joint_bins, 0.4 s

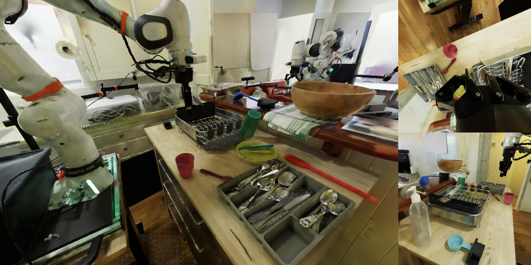R joints -10 -22 -6 -140 -2 121 6, 423 -120 247, 4 -1 -100, 35 94 1, 39. Camera 182 -650 426, 42 79 -44, 87 -49 -5

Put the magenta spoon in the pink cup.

121 146 124 123 128 148 144 118
